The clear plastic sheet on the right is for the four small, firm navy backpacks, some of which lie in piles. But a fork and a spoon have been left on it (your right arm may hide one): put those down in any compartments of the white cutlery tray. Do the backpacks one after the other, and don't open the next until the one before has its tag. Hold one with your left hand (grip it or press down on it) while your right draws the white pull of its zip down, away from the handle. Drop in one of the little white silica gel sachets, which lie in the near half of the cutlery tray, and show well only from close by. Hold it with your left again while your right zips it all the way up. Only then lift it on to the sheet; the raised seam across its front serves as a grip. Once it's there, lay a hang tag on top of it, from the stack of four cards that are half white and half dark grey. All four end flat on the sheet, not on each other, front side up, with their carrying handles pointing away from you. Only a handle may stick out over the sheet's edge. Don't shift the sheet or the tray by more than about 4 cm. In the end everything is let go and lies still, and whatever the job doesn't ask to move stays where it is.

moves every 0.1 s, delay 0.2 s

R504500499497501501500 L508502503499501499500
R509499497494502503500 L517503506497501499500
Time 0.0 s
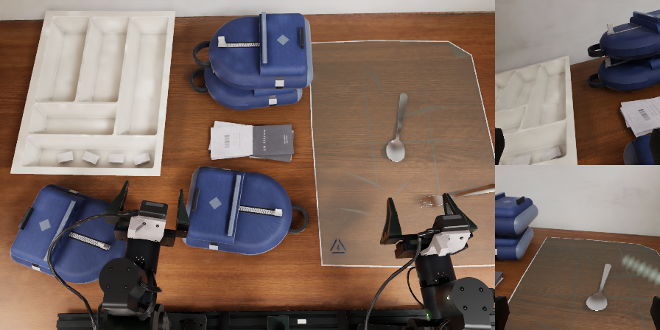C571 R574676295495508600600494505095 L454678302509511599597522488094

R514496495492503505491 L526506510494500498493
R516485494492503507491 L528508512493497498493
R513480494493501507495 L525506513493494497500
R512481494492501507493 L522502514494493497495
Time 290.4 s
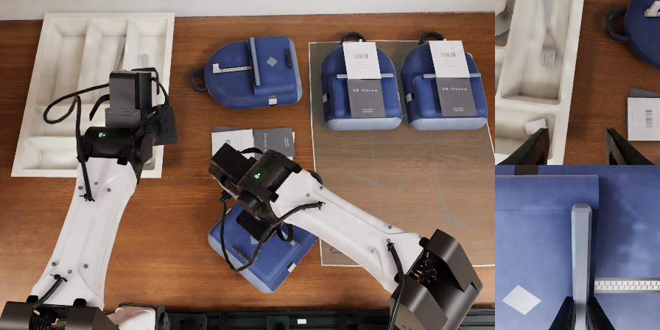C571 R510697289505600497565499576009 L453678337497582557600497508037

R530484500504489505492 L523506524500497502500
R538483499504488504492 L530508528
R526483500504490504492 L522509520
R526485501504489504492 L521508520
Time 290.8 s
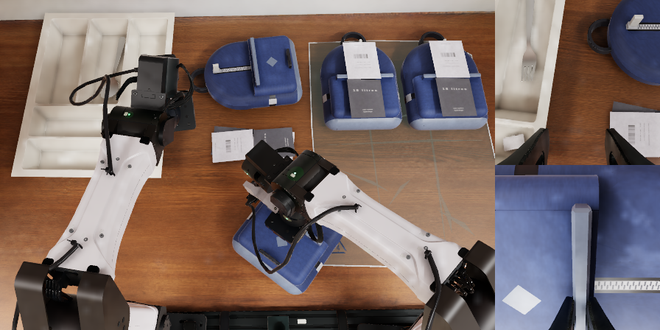C571 R522697288505600497560500580009 L461680344497582557600497509037

R530487501504488504492 L523507523
R539487500503488504492 L530508528
R527486501504489504492 L523510520
R526487502504488504492 L522511519
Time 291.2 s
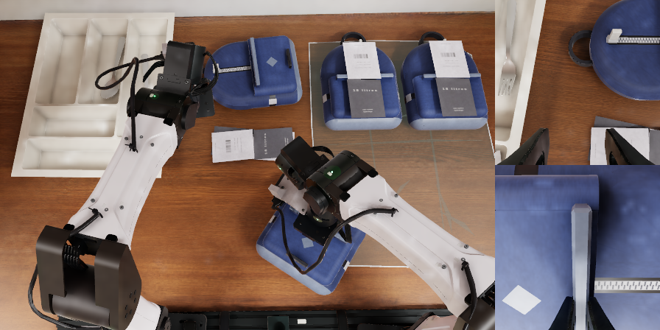C571 R533697288504600497554501584009 L469681351497582557600497509037

R530489503504487503492 L524510521
R538489503504487503492 L530511525
R527489503504488503492 L523513517
R526489504504487503492 L523513517
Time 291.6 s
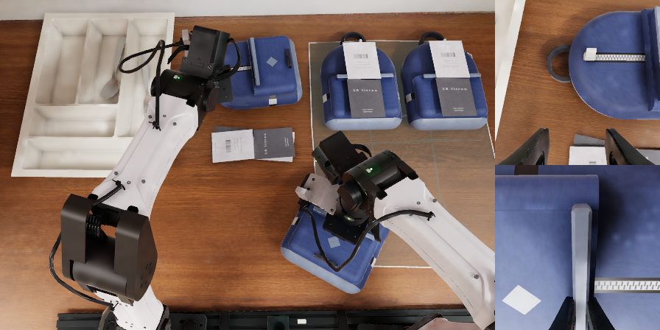C571 R545696288504600497548501588009 L477682359497582558599497510037

R530490504504487502492 L524512520
R538490505504487502492 L531512525499499502500
R527490504504488502492 L524514517
R527490505504487502492 L523515516
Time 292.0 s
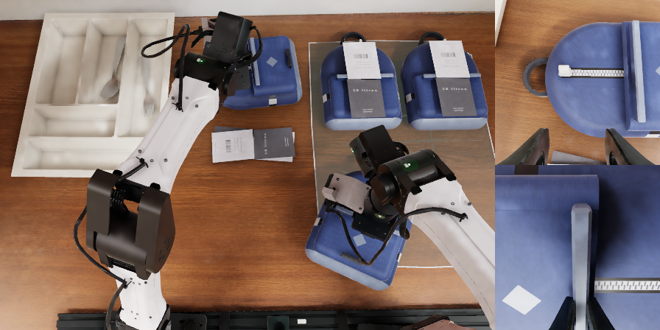C571 R556696289503600497542502591009 L485684366497582558599497510037

R530491506503486502492 L524514519
R537491508503486502492 L530514523
R526491506504487502492 L524515516
R525491508504486502492 L518515510
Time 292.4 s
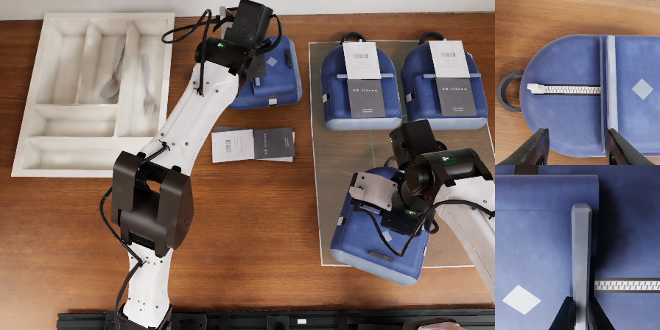C571 R568696291502600497536502593009 L493685373497582557599496510037

R529491511504486501492 L513512508
R536491515504486501492 L514511509
R526490515504487501492 L512513506
R527488519505486501492 L509515502498500503500
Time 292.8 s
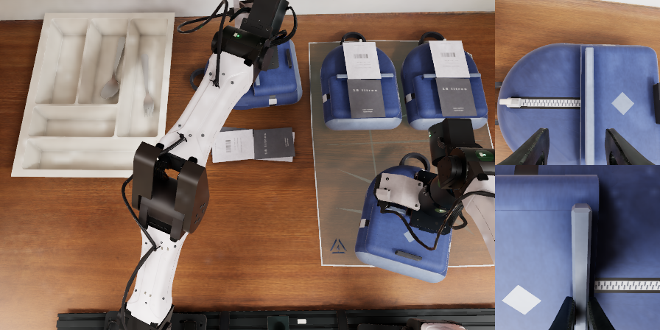C571 R579696291502600496528503596009 L498686378497582557599496510037

R531487521506486501492 L506515499498500503500
R538487523506487501492 L504513498498500503500
R527488519505488500492 L504513498498500503500
R527488520505487500492 L504513498498500503500
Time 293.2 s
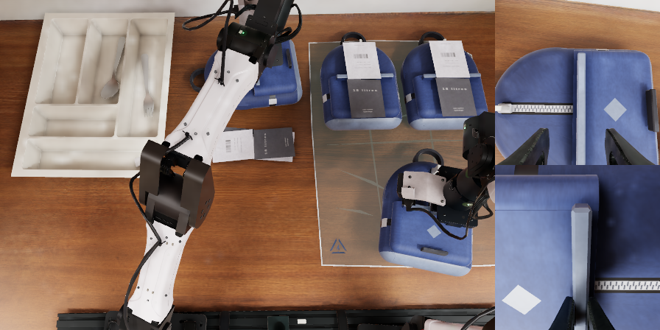C571 R590696294501600495520504598009 L500686379497582558599496510037

R532487520505487500492 L504512498498500502500
R538487521505488500492 L502508498
R529487517505489500492 L500503499
R521494516505489500492
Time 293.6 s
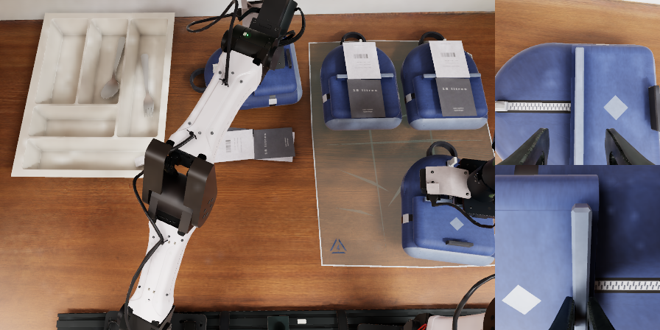C571 R601697298500600496512504599009 L501689379496582556599498510037

R516499514505491500492
R514501514505493500492
R512499513505494500492
R510497512504495500492
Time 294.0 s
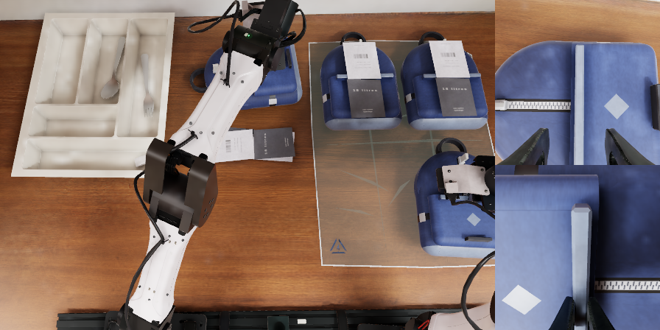C571 R609699300500600496505504600009 L501690379496583556599498511037

R507495511504496500492
R504495511505497500492
R503494512506497499492
R501497509505498500492
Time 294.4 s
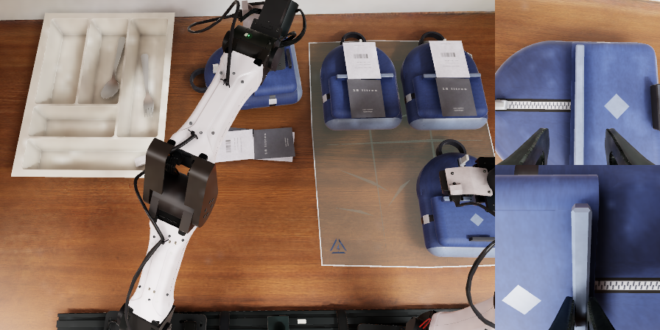C571 R611702301500600496501504600009 L501690379495583556599498511037

R500500506503498500492
R498501504
R498500502
R498498502
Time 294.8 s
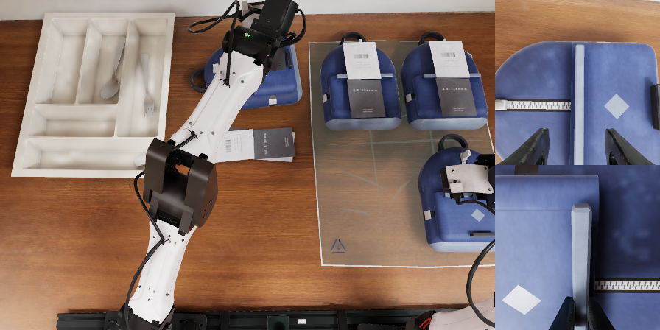C571 R612703303501600499500501600009 L501690379495583556599498511037

R498497502
R498497503
R498497502
R498497502
R498497502
R499497502
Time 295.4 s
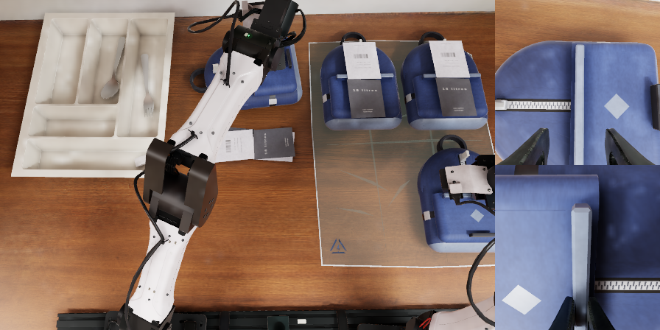C571 R612703303501600499500501600009 L501690379495583556599498511037

R499497502
R499497502
R500497501
R500497501
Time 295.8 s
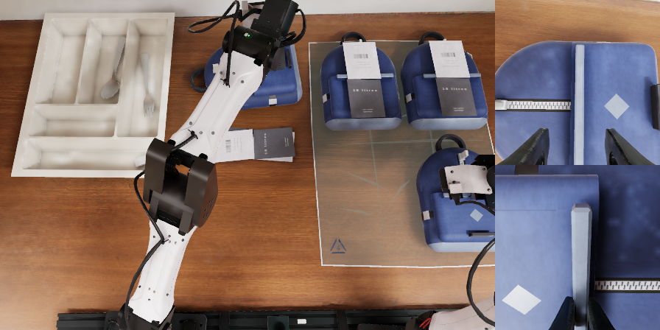C571 R612703303500600499499501600009 L501690379495583556599498511037

R500497501
R500498501
R500498501
R500498501
R501498501
R501498501
R501498501
R501498501
R501498501
R500498501
R500498501
R501498501
R501498501
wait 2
R501501501 L500505506
R501503501 L500509512
R500503501 L501517516
R500503500 L501525515
R500503499 L499528514
R500503499 L498523514
R499503499 L497516514
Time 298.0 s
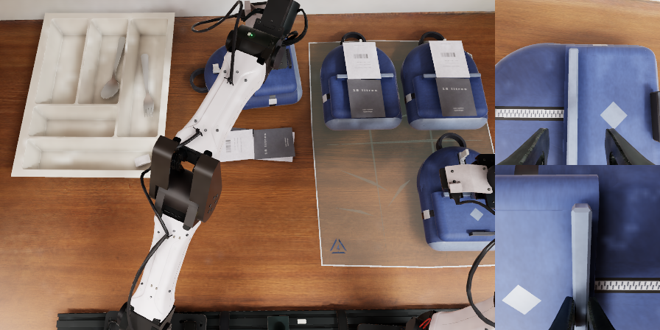C571 R612703303500600500499500600009 L502694382496583556599498510037

R499503500 L497510512
R499503499 L497509509
R499503498 L498510508
R499503498 L497514505
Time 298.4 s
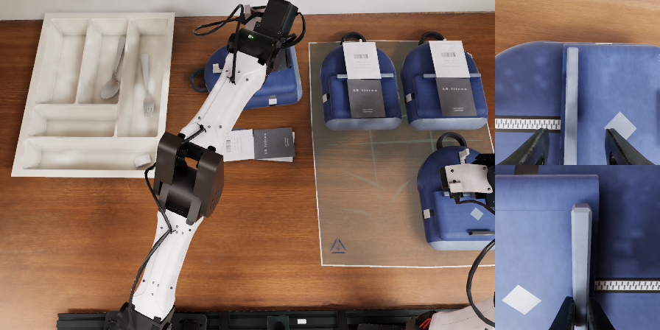C571 R612703304501600501499499600009 L502698384496583556599498511037

R499503498 L496518503
R499503498 L495522501498501502500
R499503498 L495520500497501502500
R499502498 L495516499497501502500
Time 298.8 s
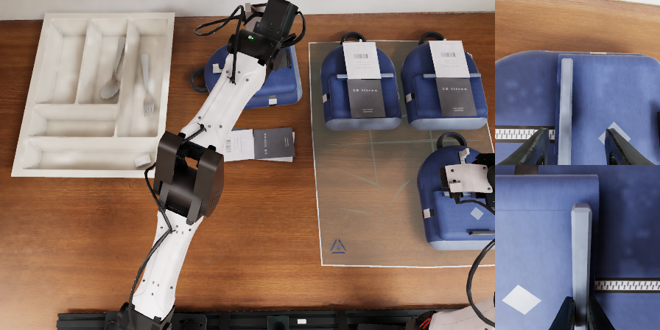C571 R612703304501600501499499600009 L503698386497581558599496511037

R499502498 L495514500498501502500
R500502499 L495514500498500502500
R500501499 L495514500498500502500
L495513500498500502500
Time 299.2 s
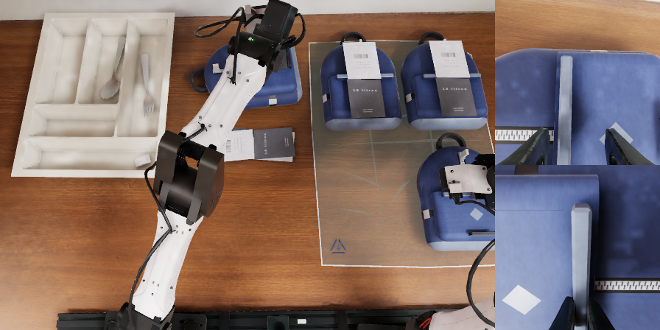C571 R612703303501600500499500600009 L503699386497581558599496511037

L495513500498500502500
L496511500
L497508500
L499503500
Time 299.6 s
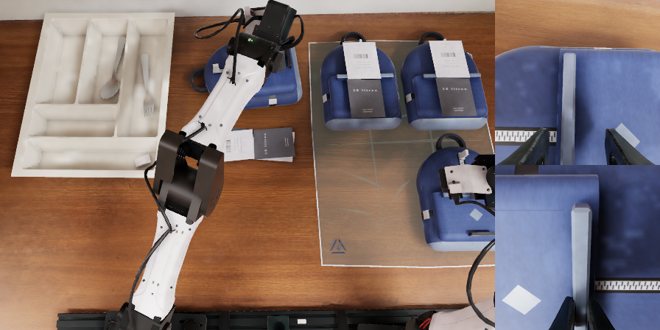C571 R612703303501600500499500600009 L502701386496582557599497511037

hold
hold
hold
L500499501500500500463
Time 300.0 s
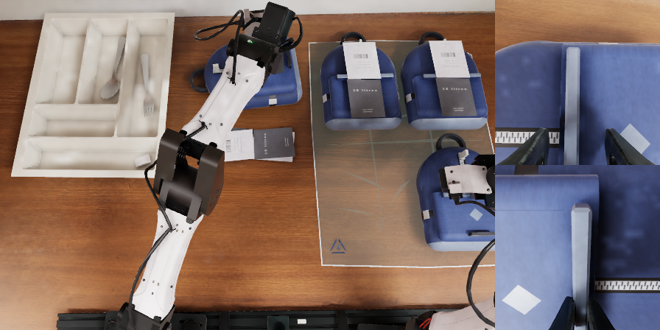C571 R612703303501600500499500600009 L501703385496583556599498510037

L500499500500500500463
L500499501500500500488
L501499500500500500493
L501499500500500500493
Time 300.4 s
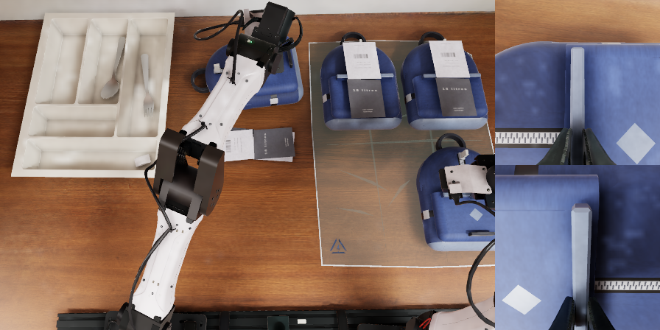C571 R612703303501600500499500600009 L501703386495583556599499511009

L501499500500500500493
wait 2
L501494500500504500493
L501489500501507500493
L501477499501515500493
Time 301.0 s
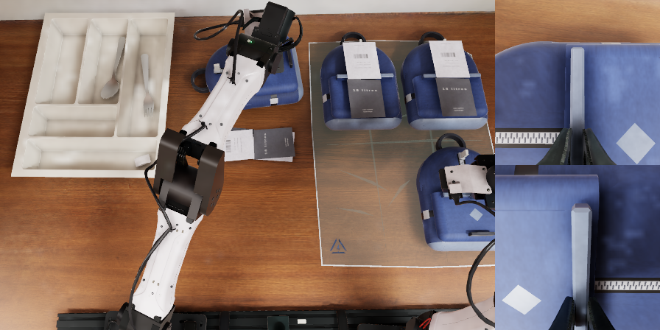C571 R612703303501600500499500600009 L501703386495583556599499511009

L501466496500522500493
L502461488500527500493
L503456480502530499493
L505457471503531498493
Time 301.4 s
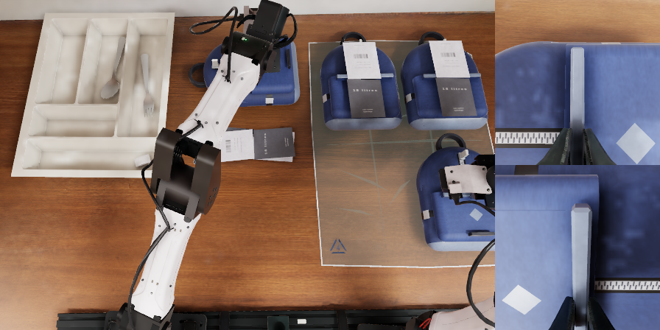C571 R612703303501600500499500600009 L500703386500584555600500500009

L507457466505532497493
L506457464506531496493
L506456464507531496493
L505456464508531495493
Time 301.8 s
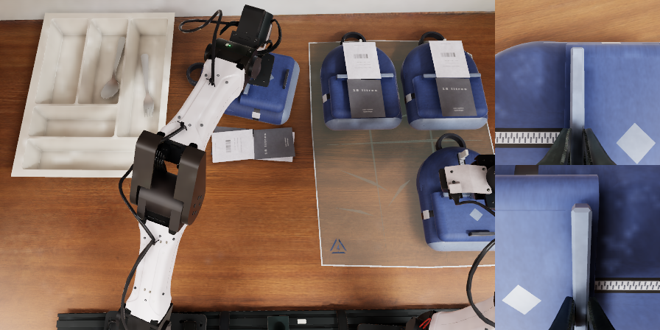C571 R612703303501600500499500600009 L499701377513587548596501472009

L505457464508531495493
L505459463508531495493
L506461462508531495493
L506462461508531494493
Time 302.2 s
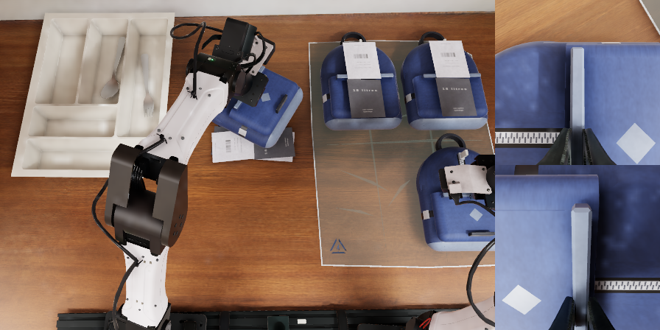C571 R612703303500600500499500600009 L499699365527587541584499446009

L506464460507531494493
L506465459507532494493
L506467459507532494493
L506468459507532493493
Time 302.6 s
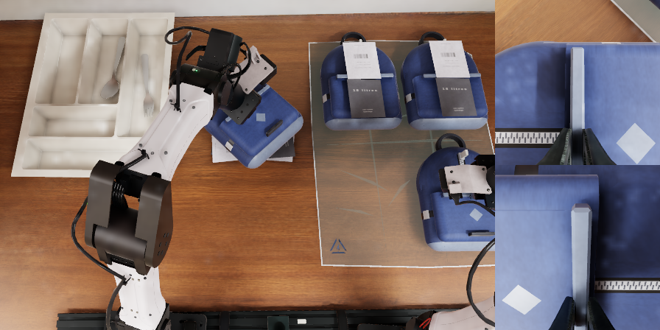C571 R612703303500600500499500600009 L499696353538587531566497425009

L506469458507531493493
L506470458507531493493
L506470458508531492493
L506471458508531492493
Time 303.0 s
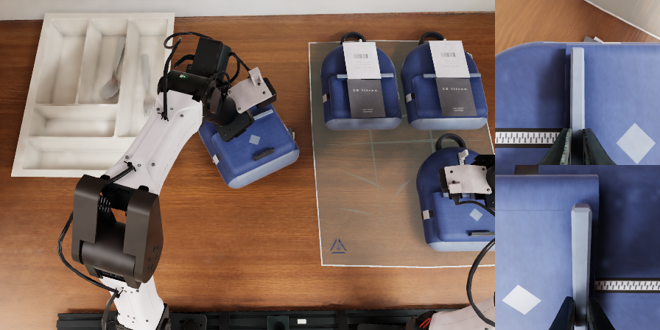C571 R612703303500600500499500600009 L498694340545588516542495409009

L505472458507531491493
L505474458507531491493
L505476459508531491493
L505477458508530491493
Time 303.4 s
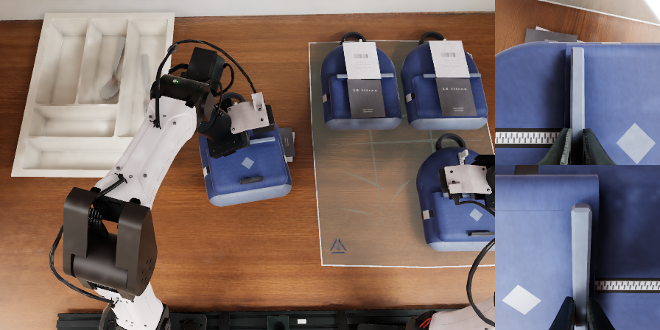C571 R612703303500600500499500600009 L498692327549587500514492401009

L505477458507530491493
L506478458507530490493
L507480457506530490493
L506481456506530490493
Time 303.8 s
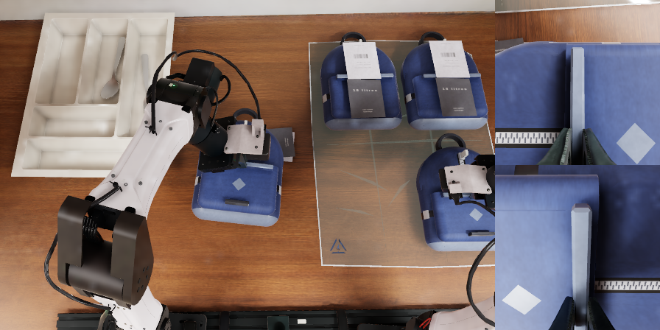C571 R612703303500600500499500600009 L496691315548586486486491401009

L507481455506530491493
L507482455506530491493
L506484455505530491493
L504497458505528491493
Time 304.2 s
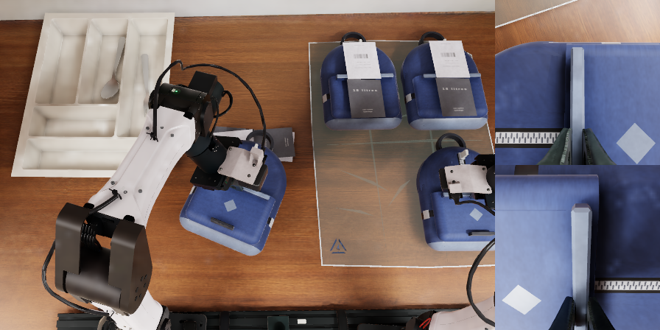C571 R612703303501600500499500600009 L496689303544585471458491410009

L503509462505525492493
L503509472504518494493
L503511483504511494493
L504512491504505494493
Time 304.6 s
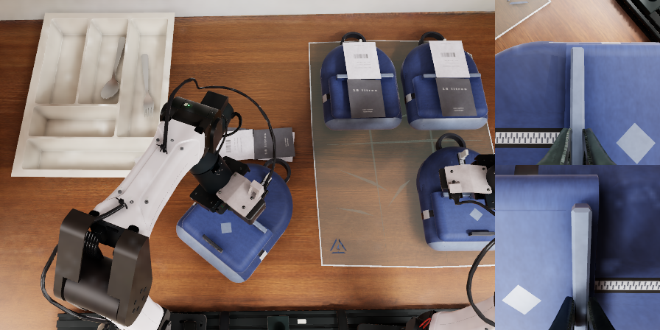C571 R612703303501600500499500600009 L496692291537583459435492424009

L504513491503503495493
L503511490501502496493
L503509491500501497493
L504507491500501497493
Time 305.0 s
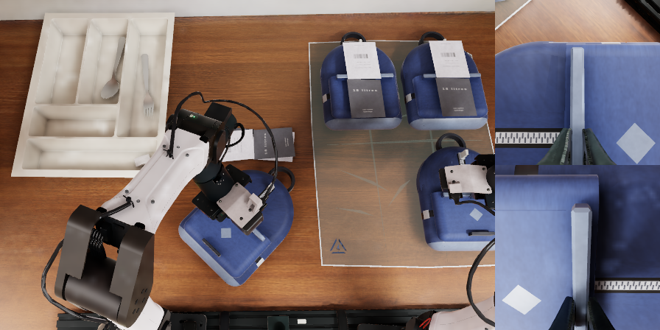C571 R612703303501600500499500600009 L496698289537584460430497428009

L504507492499500497493
L504507491498500497493
L504507491498500497493
L504507491498500497493
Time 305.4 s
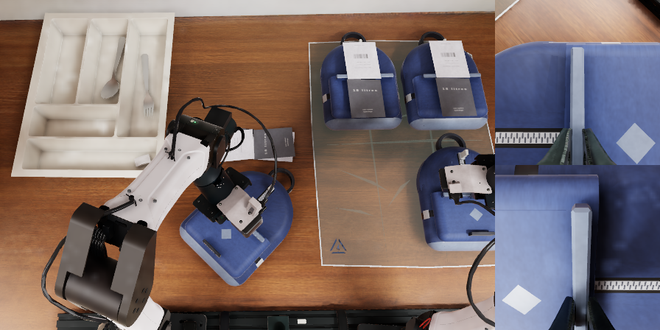C571 R612703303501600500499500600009 L496701289537585461430498429009

L504505491499500497493
L503504490498500497493
L502503490
L501503490
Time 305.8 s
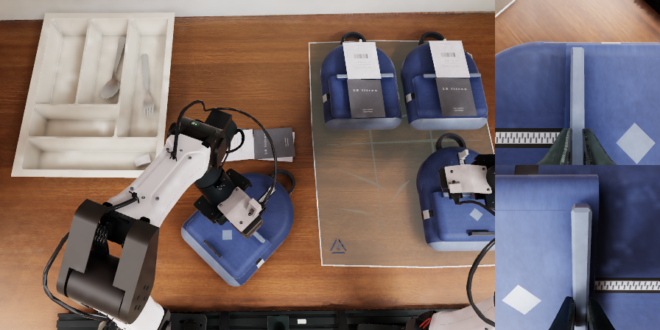C571 R612703303501600500499500600009 L496703289538584461430499429009

L501503490
L501503490
L500502492
L499501494
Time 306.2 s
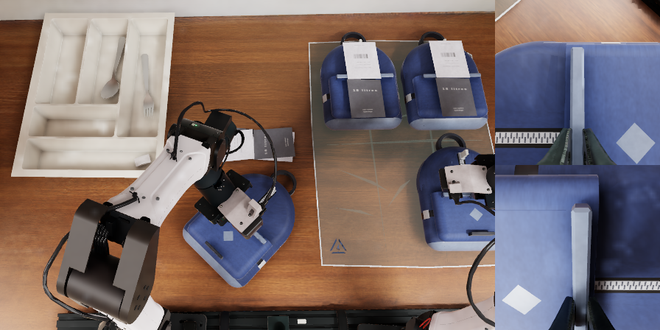C571 R612703303501600500499500600009 L497703289539583461430499429009

L499501494
R500500500500501500532 L499501494499501501529
R500500500500500500532 L499501494499501501529
R499501499500500500521 L500501496500501500518
R499502498 L501498499
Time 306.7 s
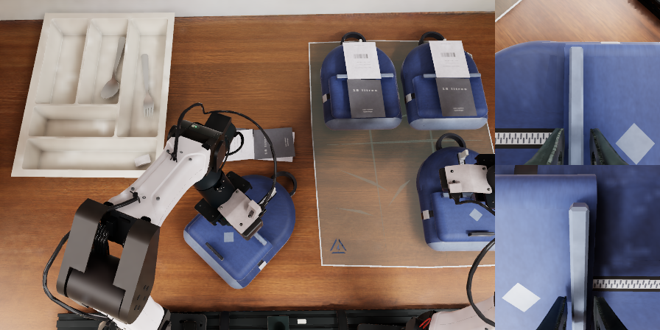C571 R612703304501600501499499600029 L497704288539583460430498429027

R499502497 L502498501
R499502497 L502497501
R498493498 L501494502503500502500
R498484498 L501491503506500504500
R493471502500500501507 L501484506510500508500
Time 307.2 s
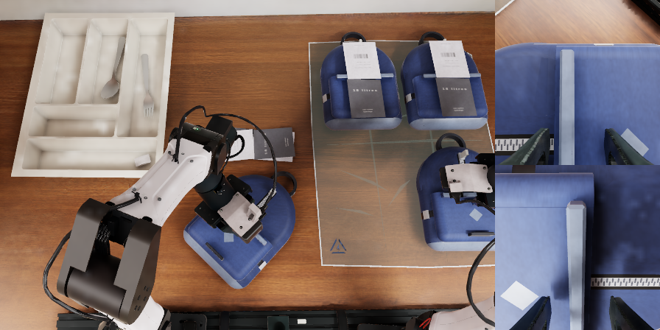C571 R612703304501600501499499600040 L496704287538583459429497429036

R489461508502500500507 L500479508514499511500
R487463510504500500500 L499479510513498511500
R475474514504500501505 L498479511514497512500
R466485515504500502505 L496480511514496512500
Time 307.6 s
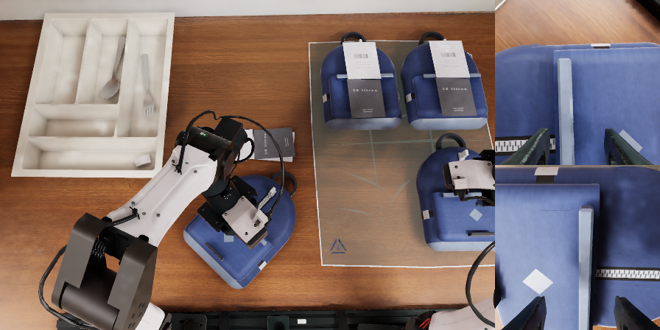C571 R610696303499600497499503600046 L497702286531588465428498431036

R457491517503500504500 L496479510514496513500
R455492517503501505505 L493481508515496513500
R454492516502502505505 L492484506515496513500
R454493517502503506500 L489486503515496513500
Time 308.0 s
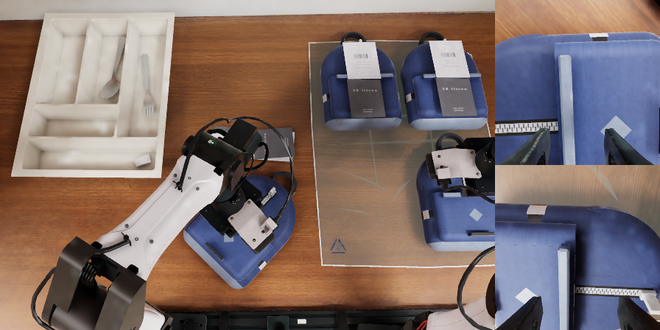C571 R600693308498600498496502600052 L496698286519595476428497431036

R454495516501503506505 L486490499515496513500
R454497516500503506505 L483493495514496514500
R454500515499502507500 L481497493514496515500
R454500515499502507505 L480498493514496515500
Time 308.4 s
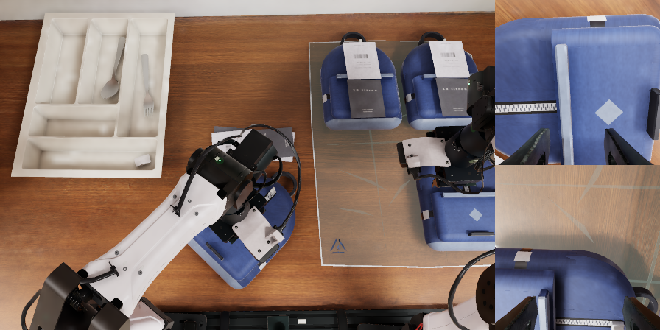C571 R586691313495600501495499600059 L495694286508599490428499431036

R454500515499502507505 L479498493514496515500
R453499515499502507500 L479497493514495515500
R453500514498502507505 L480497494514495514500
R453500514498502506505 L480497494515495514500
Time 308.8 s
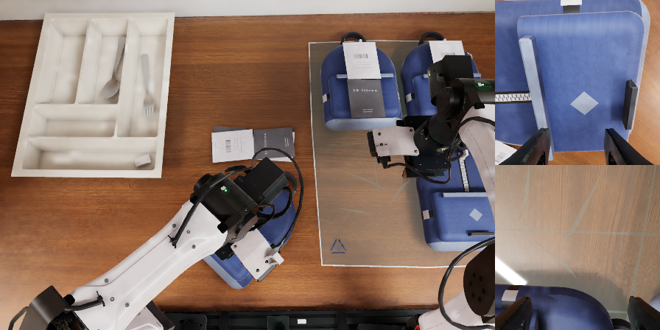C571 R572691318490600501494499600064 L491694281495600503428498431036

R453500514498502506500 L480496495516495514500
R452501514498502507505 L481498495515495513500
R453502513498502507505 L482501497515495512500
R453502513498502507500 L482503497515495512500
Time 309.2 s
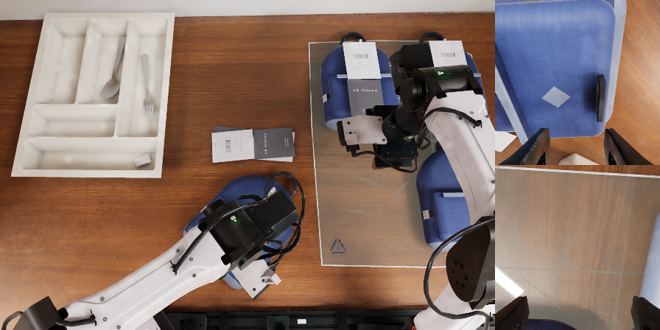C571 R558690323486599501493498600070 L486694277481597514428496431036

R453504512498502507505 L486508500512496509500
R453506512498502507505 L490513504509496505500
R453508512498501506500 L493517505506496503500
R453510512498501506505 L496516504505497502500
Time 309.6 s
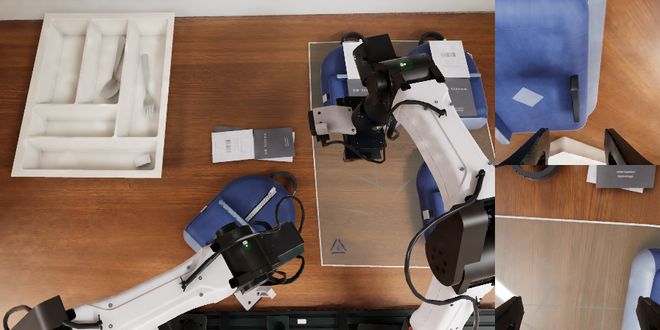C571 R544691328482598501492498600077 L482697274471593524429495430036

R453512513498501507505 L496516503503498502500
R454514514498501507500 L496515503502499502500
R454517514498501507506 L496510503502499503500
R454519513499500507505 L496505503502499503500
